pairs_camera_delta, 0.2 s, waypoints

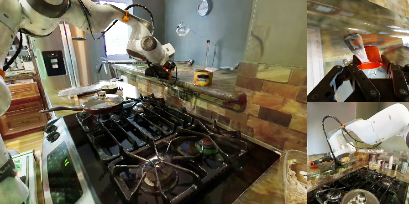R 82 -204 1027, 30 13 94, -92 -23 32, 52. Camera 384, -2 -93 -36

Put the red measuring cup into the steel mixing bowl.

position x=-3 y=-36 z=-13 rotation rx=-2.7 ry=+0.2 rz=+1.0 grip=-40
